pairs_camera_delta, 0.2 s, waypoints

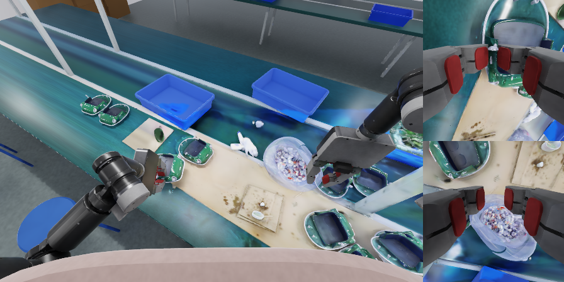R 390 147 673, -2 62 79, -97 -21 14, 39. L -216 162 799, 3 28 96, 14 -95 27, 14. Base. Camera 808, 1 -61 -79

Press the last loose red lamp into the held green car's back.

R: position x=-1 y=+0 z=-1 rotation rx=+0.0 ry=-0.3 rz=-0.2 grip=+1 | L: position x=+0 y=-6 z=-8 rotation rx=+0.3 ry=+0.2 rz=-0.1 grip=-1 | base forward=+0 left=+0 turn_left=+0.0
